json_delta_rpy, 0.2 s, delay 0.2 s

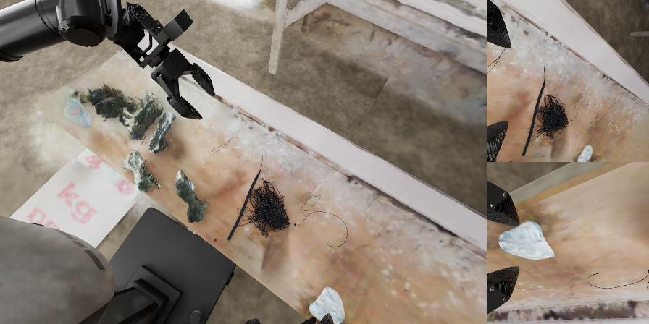R 193 -553 36, 72 -36 -60, 54 -27 80, 54. L 512 -27 228, 0 -70 -71, -94 -24 23, 92. Camera 247 -292 755, 31 19 -93, 50 -87 -1

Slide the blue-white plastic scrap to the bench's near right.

{"right": {"position": {"x": 2.8, "y": -0.4, "z": -0.1}, "grip": 0.60}}
